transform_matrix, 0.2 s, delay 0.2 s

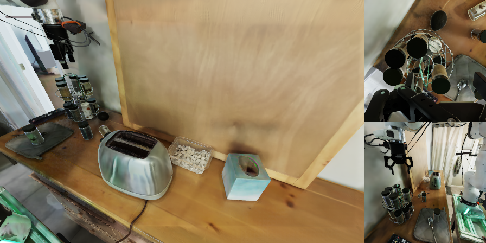R 510 236 320, 5 3 -100, -75 -65 -6, 87. Camera 107 -561 542, 74 34 -58, 46 -89 7
matrix: 0.655 -0.754 0.054 0.510 -0.756 -0.654 0.025 0.236 0.016 -0.058 -0.998 0.320; gripper: 0.087

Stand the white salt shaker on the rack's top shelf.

matrix: 0.605 -0.794 0.064 0.508 -0.796 -0.605 0.024 0.225 0.019 -0.066 -0.998 0.318
